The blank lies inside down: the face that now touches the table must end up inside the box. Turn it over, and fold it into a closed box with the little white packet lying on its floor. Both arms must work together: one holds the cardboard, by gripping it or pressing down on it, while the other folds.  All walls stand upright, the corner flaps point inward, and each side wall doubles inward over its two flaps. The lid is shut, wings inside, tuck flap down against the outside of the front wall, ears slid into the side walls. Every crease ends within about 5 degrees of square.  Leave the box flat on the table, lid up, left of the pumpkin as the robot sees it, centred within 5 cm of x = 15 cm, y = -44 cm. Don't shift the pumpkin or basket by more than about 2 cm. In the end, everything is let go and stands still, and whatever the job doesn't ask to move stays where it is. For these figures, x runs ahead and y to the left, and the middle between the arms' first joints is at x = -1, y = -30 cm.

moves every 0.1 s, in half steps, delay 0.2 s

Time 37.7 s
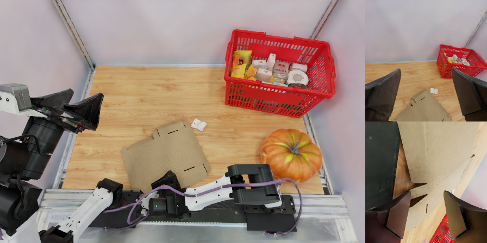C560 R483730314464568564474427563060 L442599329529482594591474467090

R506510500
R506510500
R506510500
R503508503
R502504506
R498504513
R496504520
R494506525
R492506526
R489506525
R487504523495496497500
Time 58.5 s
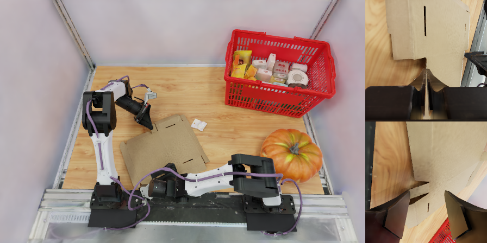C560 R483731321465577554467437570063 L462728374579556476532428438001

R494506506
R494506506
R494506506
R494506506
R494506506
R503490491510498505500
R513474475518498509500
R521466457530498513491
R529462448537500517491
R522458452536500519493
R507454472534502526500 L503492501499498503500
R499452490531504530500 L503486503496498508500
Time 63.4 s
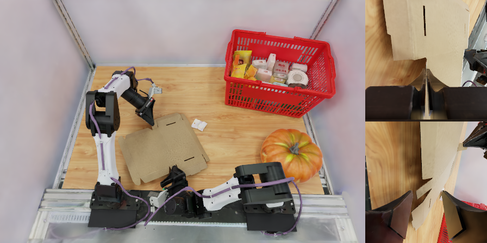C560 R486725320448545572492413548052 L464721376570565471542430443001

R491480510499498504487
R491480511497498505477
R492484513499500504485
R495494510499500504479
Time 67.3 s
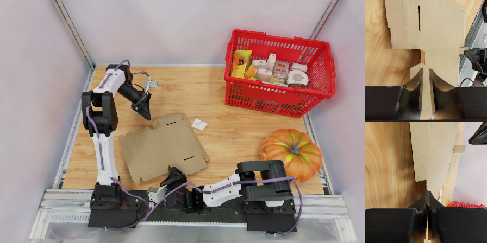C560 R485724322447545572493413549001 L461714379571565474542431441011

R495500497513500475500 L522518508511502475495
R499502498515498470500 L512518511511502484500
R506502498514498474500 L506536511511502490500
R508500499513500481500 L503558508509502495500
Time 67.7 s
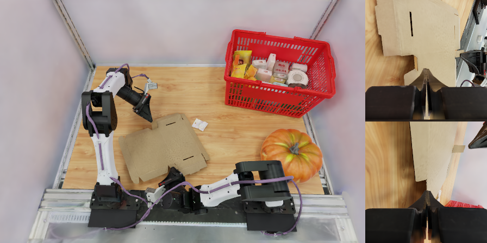C560 R484724322450547573487413548001 L464715377578557474534427441000

R507496502511500488500 L499576509507502496500
R505494503510500492500 L497584516508502497500
R503492503510500492500 L496584520508502497500
R503492501509500495500 L494590515
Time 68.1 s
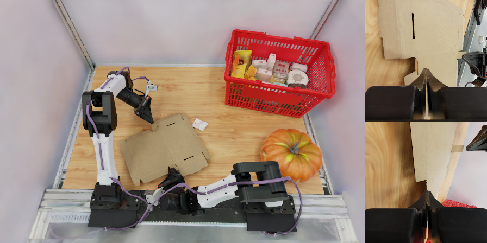C560 R485725321453549573481413546001 L464719377579557476533428439000

R503494501507502496500 L494582508
R500496500 L496572506
L496556506
L496546506
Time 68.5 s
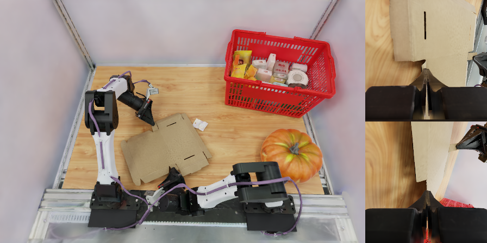C560 R485724321454548575479412543001 L464727378579557476533428439000

L490530508
L488522508
L484514510
L487510511
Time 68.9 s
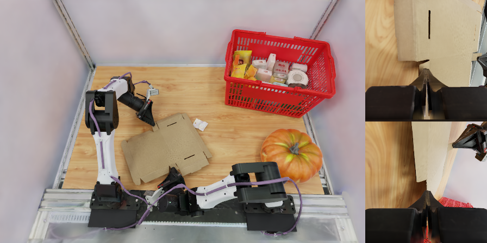C560 R485724322454547575479412543001 L464728379579557476532429437000

L484506510
L482508510
L481510506
L482510508
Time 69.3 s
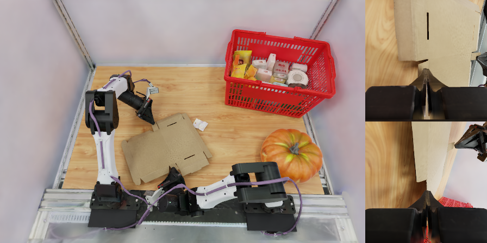C560 R485724322454547575479412543001 L464725380579557476532430436000

L483516506
L487520504
L486524503
L488526502
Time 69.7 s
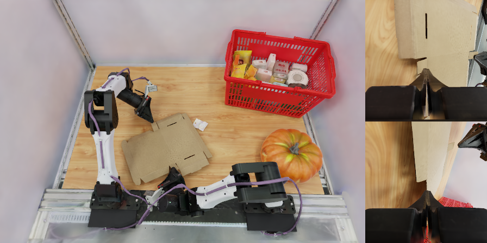C560 R485724322454547575479412543001 L463723381579556477531430436000

L489526504
L489526504
L489524504
L492516501
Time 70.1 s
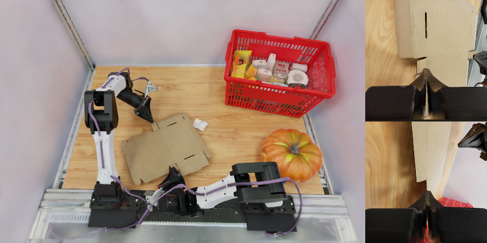C560 R485724322454547575479412543001 L462724381579556476531429437000

L496504501
hold
hold
hold
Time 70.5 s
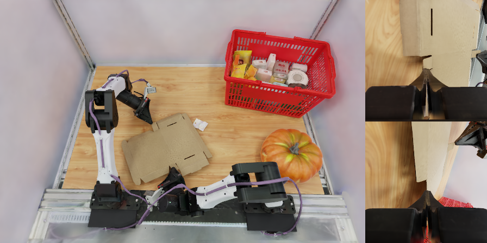C560 R485724322454547575479412543001 L461727381579555475531428438000

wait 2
L504492499510502509500
L506484498518504515500
L508478497525506523500
L511468496532508527500
L516478497537510534500
L515496495538508538500
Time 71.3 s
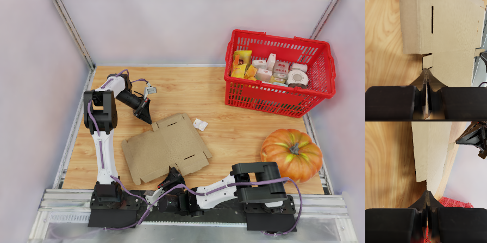C560 R485724322454547575479412543001 L461724381575562478534435432000

L511512496537506542500
L509520501539506542500
L502530512532502531500
L498536518524498521500
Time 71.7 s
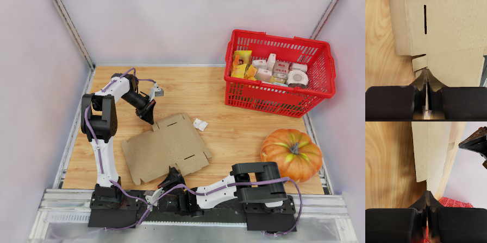C560 R485724322454547575479412543001 L464723377562577484537453420000

L495536523515494512500
L493536517509494508500
L498532513508494506500
L498534507504496505500
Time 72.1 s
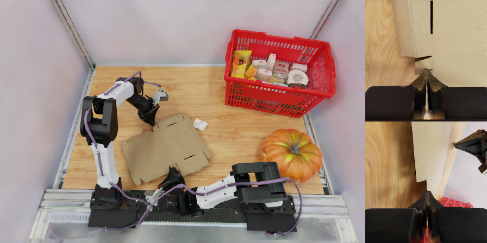C560 R485724322454547575479412543001 L464727378556582490539463416000

L499534503501496504500
L501532504
L502536499
L501542497
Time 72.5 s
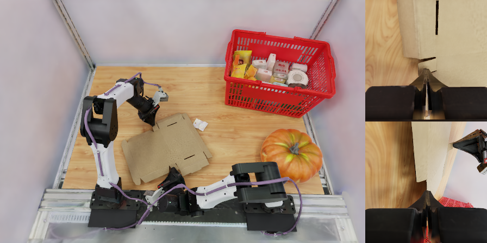C560 R485724322454547575479412543001 L464728379556583492540465415000

L501538496
L501532497
L501526497
L501524497
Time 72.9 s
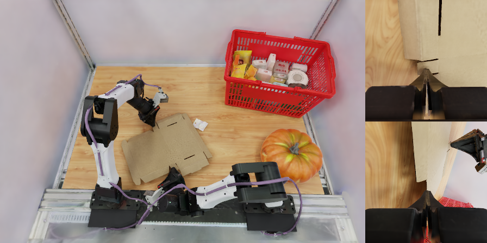C560 R485724322454547575479412543001 L464731379556583491540464415000

L501522497
L501520497
L502512499
L502506499
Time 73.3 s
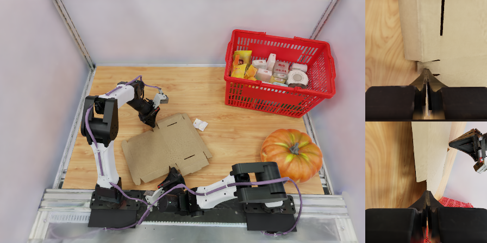C560 R485724322454548575479412543001 L464733379555583492541464416000

hold
hold
hold
hold
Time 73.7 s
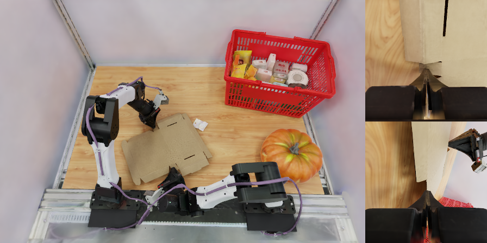C560 R485724322454548575479412543001 L464734379555583492542465416000

L497458503
L494420506
L456392513495480497514
L418374519489460493509
L385374509484442491514
L366372503478432486500
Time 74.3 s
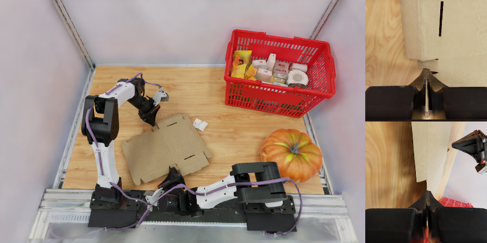C560 R485724322454548575479412543001 L462726380555583492545463419011

L377378491479430482511
L394380481478434478508
L402388474479434475513
L406394471480434473508
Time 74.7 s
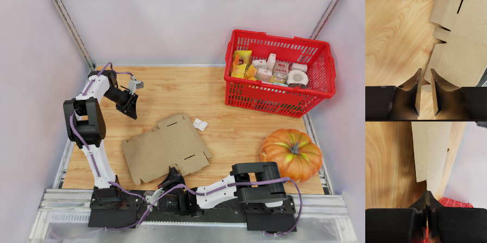C560 R485724322454548575479412543001 L439714382557582504569454444021

L406404466484432472513
L409410461486432471508
L414418459489432472513
L418424458490432472508
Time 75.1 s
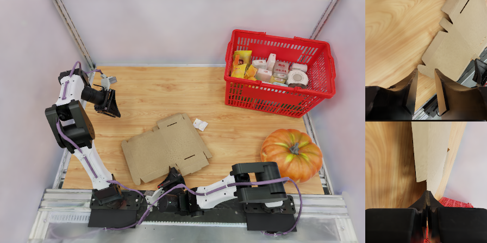C560 R485724322454548575479412543001 L421706378561578516579443476035

L421432455490432470513
L426442449491434467508
L457452460493452473506
L488460477499472479500
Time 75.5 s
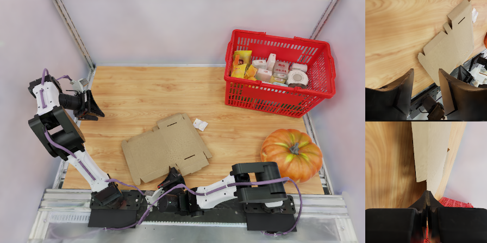C560 R485724322454548575479412543001 L405700373559574532576436507049

L512462492504490488500
L514464497508494491500
L511466496506496494500
L511466496508496493500
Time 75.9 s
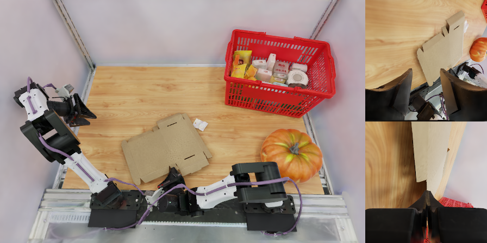C560 R485724322454548575479412543001 L402699370560572536571432518050

L509470497506498494500
L508478497504498494500
L506492498
hold
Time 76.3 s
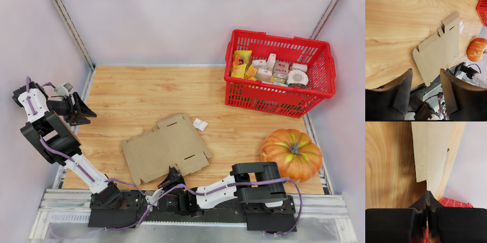C560 R485724322454548575479412543001 L404695369561569539569430517050

L496502501
L496502501
L496504501
L494504502
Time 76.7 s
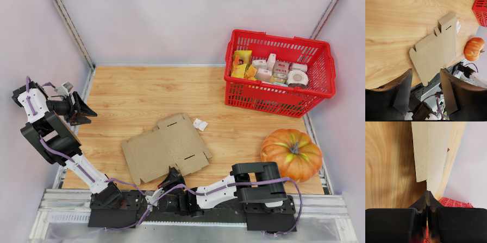C560 R485724322454548575479412543001 L404694369562568539568429517050

L496504501
L496502501
L496502501
L496502501
L496502501
R502464506 L496502501
R502428512500504500500 L496502501
R505394515500506500500 L496502501
R506368519499508503500
R515366520498510501500
R527378525498510494500
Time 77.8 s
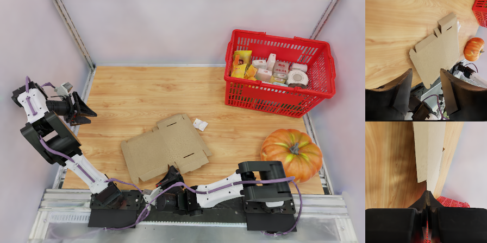C560 R483713321454547575480412543001 L404694369562568539568429517050

R538390525499512490500
R542394524498512488500
R544390517499512490500 L500504500
R545386514497512492500
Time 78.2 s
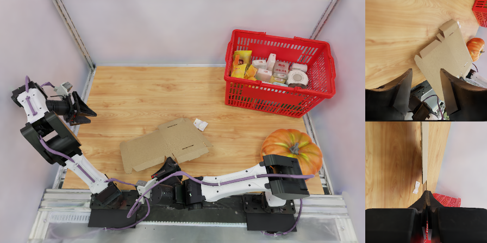C560 R483694323456547576483412545001 L404694370562568539568429517050

R546386506497512492500
R548386499499514492500
R546392480499514492500
R547400465501516489500
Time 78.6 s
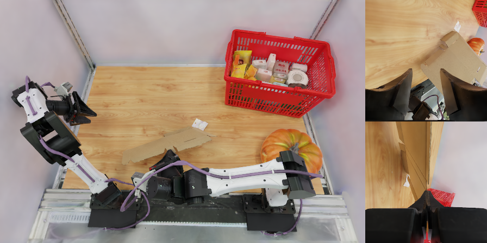C560 R484676323458549576485413547001 L404694370562568539568429517050

R542440467504512486500
R536482482505510484500
R537514504506510481500
R530512513508508485500
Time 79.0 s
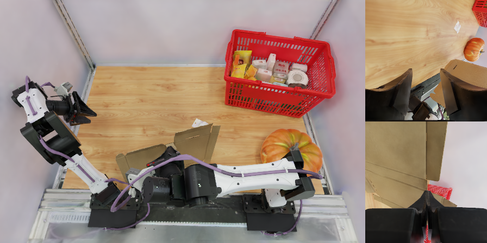C560 R486662317459550576488414550001 L404694370562568539568429517050

R522506514507508489500
R517504513508506491500
R513504513506506494500
R509504508505504496500
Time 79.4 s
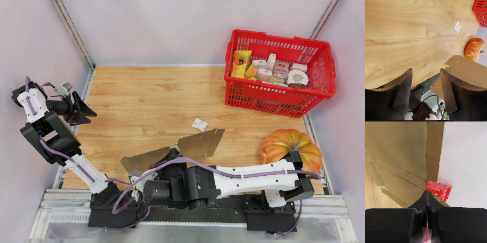C560 R489663318463551577485415550001 L404694370562568539568429517050

R504504505
R503506503
R501504502
hold
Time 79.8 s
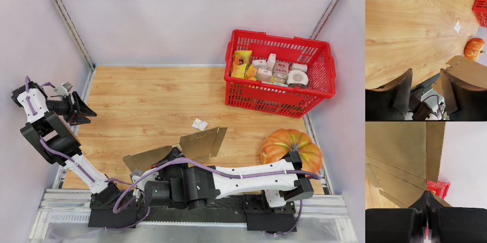C560 R490663318465550579485414548001 L404694370562568539568429517050

hold
hold
hold
hold
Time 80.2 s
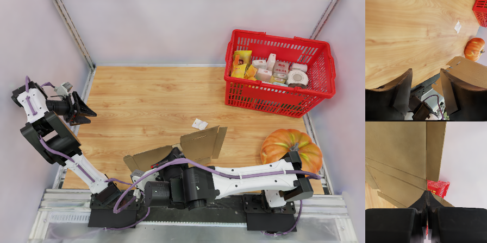C560 R490663318465550579484414548001 L404694370561569539568429517050

hold
hold
hold
hold
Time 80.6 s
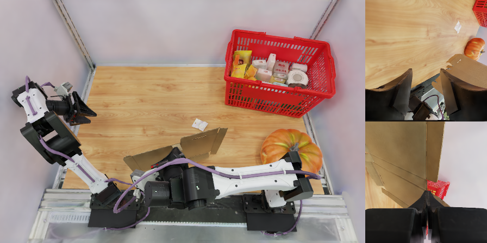C560 R490663318465550579484414548001 L404694370561569539568429517050

hold
hold
hold
hold
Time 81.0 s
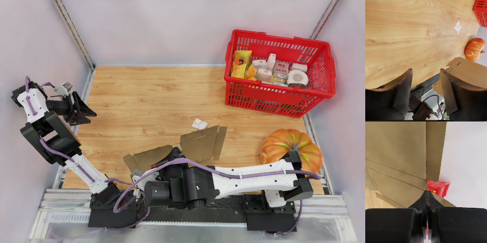C560 R490663318465550579484414548001 L404694370561569539568429517050

hold
hold
hold
hold
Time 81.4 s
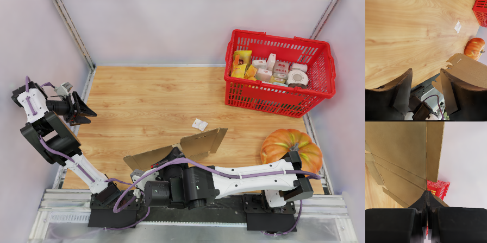C560 R490663318465550579484414548001 L404694370561569539568429517050

hold
hold
hold
hold
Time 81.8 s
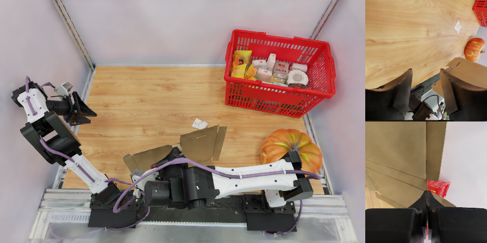C560 R490663318465550579485414548001 L404694370562569539568429517050

hold
hold
hold
hold
